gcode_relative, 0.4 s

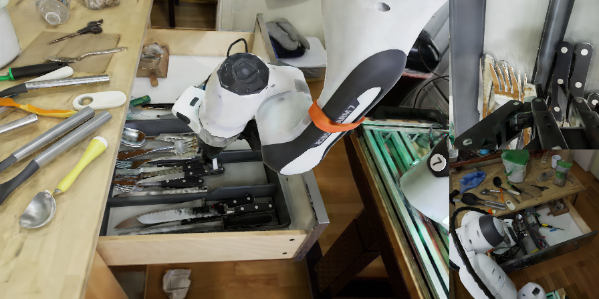R 519 -98 82, 18 -34 -92, -28 88 -38, 23. Camera 496 359 630, -4 -66 -75, -100 -1 6

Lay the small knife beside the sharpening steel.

G91 G1 X0.0 Y0.2 Z-12.9 A0.0 B-0.1 C-0.5 S22.6
